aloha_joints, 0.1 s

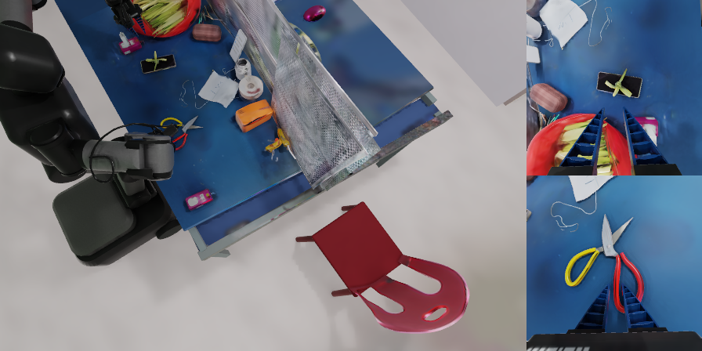R joints 89 -159 -47 -141 4 57 46, 269 -129 91, 44 30 -85, 19 -95 -23, 21. L joints -56 85 -44 -88 -71 -79 -8, 403 335 255, 10 -33 -94, -98 11 -14, 31. Camera 333 -798 1320, 15 24 -96, 84 -54 0
[-0.971, 1.487, -0.760, -1.532, -1.245, -1.375, -0.134, 0.31, 1.558, -2.777, -0.821, -2.461, 0.065, 0.988, 0.808, 0.21]

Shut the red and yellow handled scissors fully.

[-0.971, 1.487, -0.760, -1.532, -1.245, -1.375, -0.134, 0.32, 1.531, -2.767, -0.827, -2.482, 0.024, 0.987, 0.801, 0.44]
